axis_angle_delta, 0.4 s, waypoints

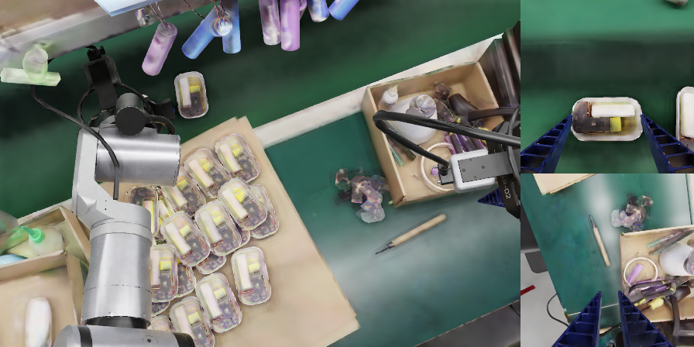R 227 -211 156, 5 20 -98, 97 -23 0, 23. L 590 208 17, 64 -2 -76, -2 -100 0, 87. Camera 146 146 879, 29 -12 -95, -38 -93 0

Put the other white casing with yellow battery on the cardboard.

right position: 0.0 0.0 0.0; rotation: -0.31 -0.10 -0.95 0.1; gripper: 2.3
left position: -0.2 -0.1 1.3; rotation: -0.41 0.44 -0.80 0.1; gripper: 8.2
